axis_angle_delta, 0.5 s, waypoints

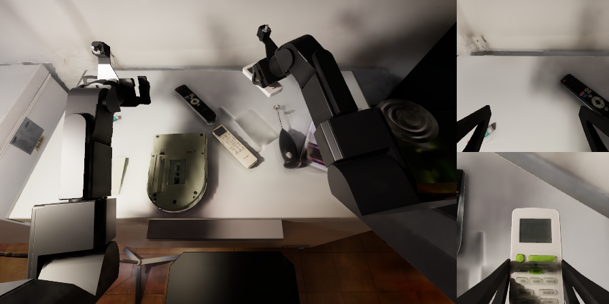R 728 -85 111, 49 32 -81, 55 -84 0, 53. L 656 288 145, 86 0 -50, 0 -100 -1, 99. Base. Camera 219 22 530, 51 -1 -86, -1 -100 0

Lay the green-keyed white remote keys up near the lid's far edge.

right position: 3.6 -10.0 -2.5; rotation: -0.01 -0.02 -1.00 27.9; gripper: 4.0
left position: 0.0 0.0 0.0; rotation: 0.25 0.96 -0.14 0.9; gripper: 9.9
base: 0.0 0.0 0.0
